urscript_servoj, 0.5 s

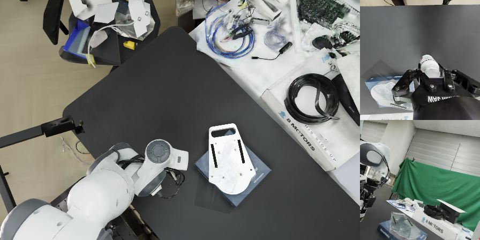R joints 30 14 -10 -149 11 164 10, 422 135 103, 2 2 -100, 1 100 2, 57. Camera 352 -33 1354, 18 21 -96, 76 -65 0
servoj([0.5208, 0.2441, -0.1796, -2.5997, 0.1844, 2.8695, 0.1755])
rq_move(90)

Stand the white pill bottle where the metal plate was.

servoj([0.5953, 0.3795, -0.1632, -2.3269, 0.1340, 2.7026, 0.2258])
rq_move(206)
